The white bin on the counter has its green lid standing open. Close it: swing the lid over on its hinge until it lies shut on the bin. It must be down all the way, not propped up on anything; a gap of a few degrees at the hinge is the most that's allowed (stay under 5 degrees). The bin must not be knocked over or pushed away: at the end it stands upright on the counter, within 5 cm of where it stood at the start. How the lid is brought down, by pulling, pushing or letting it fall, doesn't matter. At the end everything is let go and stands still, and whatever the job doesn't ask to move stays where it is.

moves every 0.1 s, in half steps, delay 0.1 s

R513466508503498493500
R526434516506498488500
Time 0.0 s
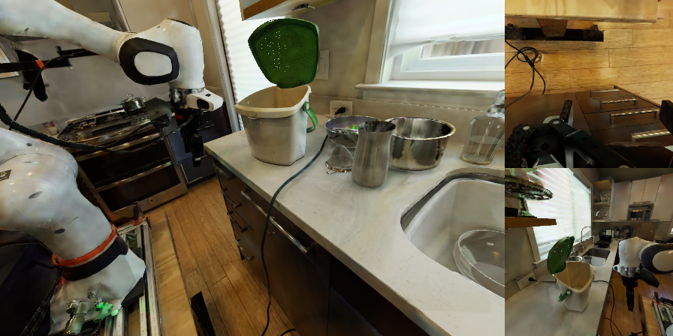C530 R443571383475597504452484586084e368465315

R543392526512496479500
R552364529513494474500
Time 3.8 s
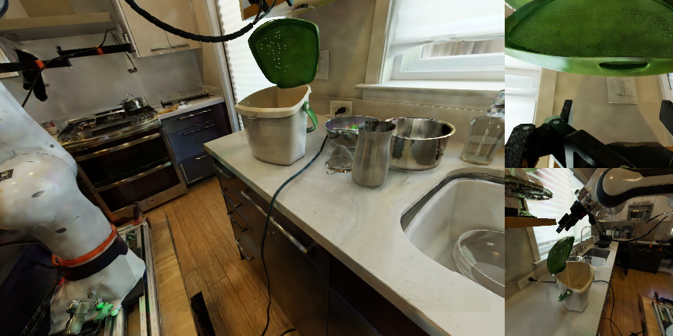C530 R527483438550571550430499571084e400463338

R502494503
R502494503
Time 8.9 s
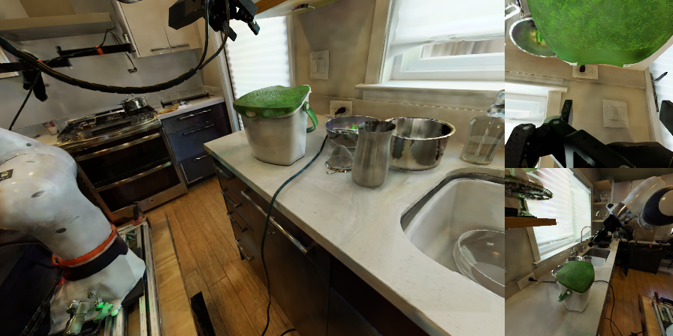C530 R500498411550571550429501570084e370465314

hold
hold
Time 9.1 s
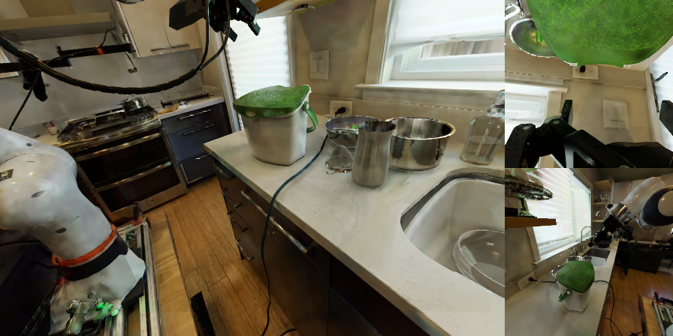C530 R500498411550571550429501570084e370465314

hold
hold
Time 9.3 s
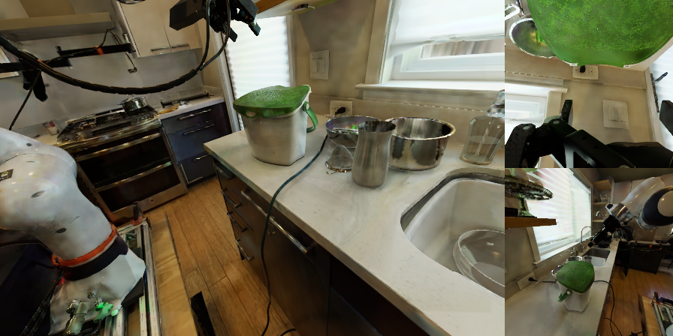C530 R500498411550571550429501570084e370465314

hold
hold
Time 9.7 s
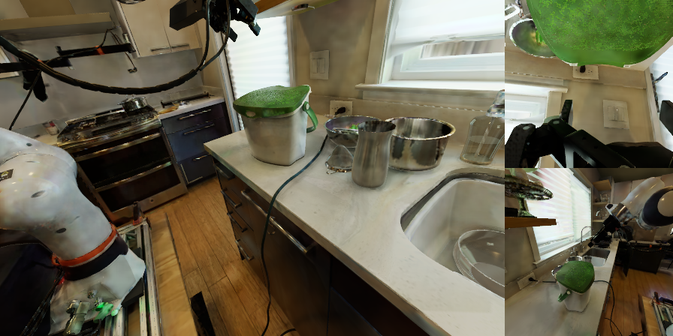C530 R500498411550571550429501570084e370465314

hold
hold
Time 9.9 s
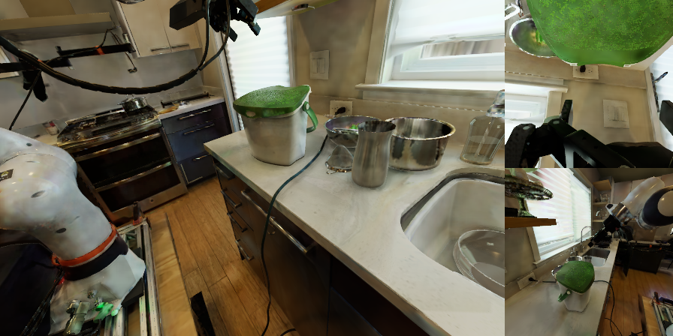C530 R500498411550571550429501570084e370465314

hold
hold
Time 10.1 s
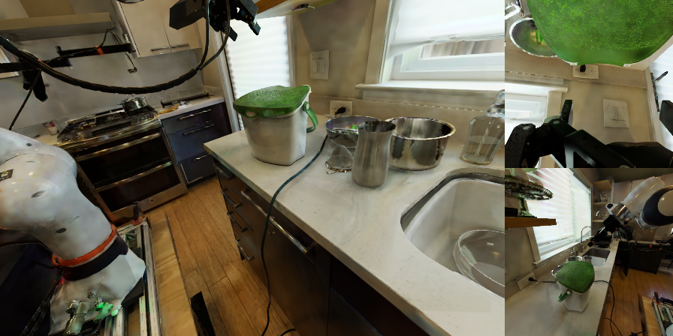C530 R500498411550570550429501570084e370465314

hold
hold
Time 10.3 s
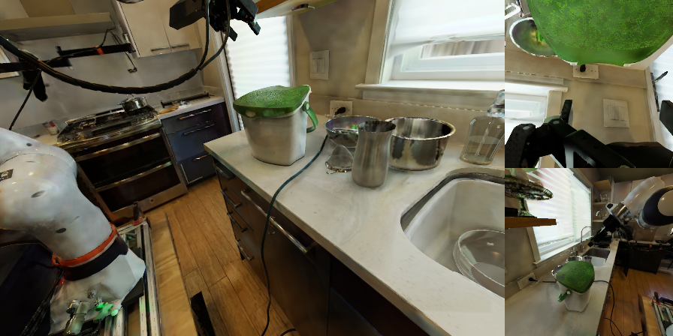C530 R500498411550570550429501570084e370465314

done
